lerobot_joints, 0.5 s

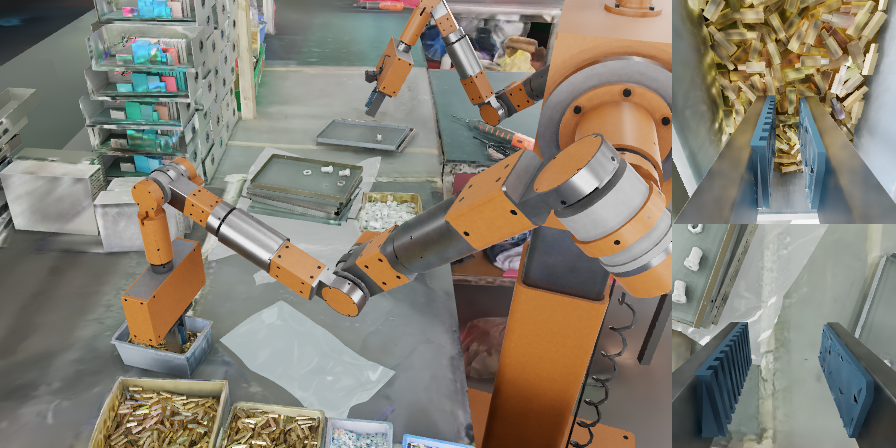R joints 133 -57 -81 -99 42 122 -16, 486 -468 187, 41 15 -90, 34 -94 0, 37. L joints -131 -109 89 -68 16 109 -10, 585 278 41, 1 -1 -100, 5 -100 1, 12. Camera 75 867 760, 30 -78 -55, -94 -35 0
{"right_j1.pos": 133.4, "right_j2.pos": -57.3, "right_j3.pos": -81.1, "right_j4.pos": -99.1, "right_j5.pos": 42.1, "right_j6.pos": 121.8, "right_j7.pos": -16.0, "right_grip.pos": 42, "left_j1.pos": -130.7, "left_j2.pos": -109.3, "left_j3.pos": 88.8, "left_j4.pos": -68.1, "left_j5.pos": 16.1, "left_j6.pos": 109.2, "left_j7.pos": -9.6, "left_grip.pos": 13}

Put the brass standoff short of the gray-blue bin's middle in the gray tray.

{"right_j1.pos": 133.4, "right_j2.pos": -57.3, "right_j3.pos": -81.1, "right_j4.pos": -99.1, "right_j5.pos": 42.1, "right_j6.pos": 121.8, "right_j7.pos": -16.0, "right_grip.pos": 43, "left_j1.pos": -131.9, "left_j2.pos": -109.9, "left_j3.pos": 89.0, "left_j4.pos": -70.2, "left_j5.pos": 16.5, "left_j6.pos": 112.4, "left_j7.pos": -9.4, "left_grip.pos": 6}
